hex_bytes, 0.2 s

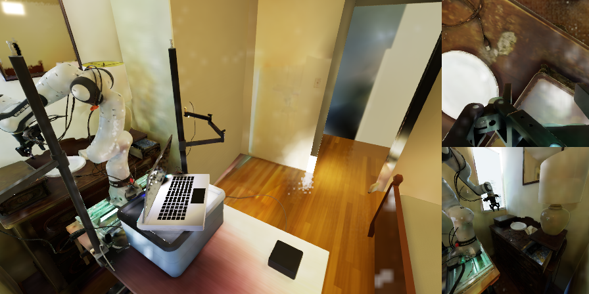R -1013 576 991, 0 97 22, -5 22 -97, 69. Camera 856, 0 47 88, 100 0 0

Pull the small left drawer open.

7C48C38918BB78E71F31E
